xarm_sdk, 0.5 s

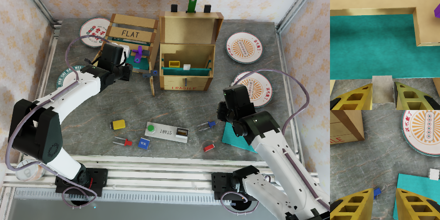R 258 -247 134, 49 -5 -87, -14 -99 -2, 28. L 439 162 96, 59 -10 -80, -16 -99 0, 26. Camera 10 -29 844, 32 2 -95, 3 -100 -1
right.set_servo_cartesian([257.8, -246.7, 133.5, -178.6, -29.7, -8.6])
right.set_gripper_position(249)
left.set_servo_cartesian([439.0, 162.1, 95.8, 179.7, -37.0, -9.0])
left.set_gripper_position(232)

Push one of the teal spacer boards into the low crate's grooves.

right.set_servo_cartesian([257.6, -246.6, 133.4, -178.6, -29.6, -8.5])
right.set_gripper_position(251)
left.set_servo_cartesian([441.3, 160.5, 99.0, 179.1, -38.4, -8.2])
left.set_gripper_position(370)
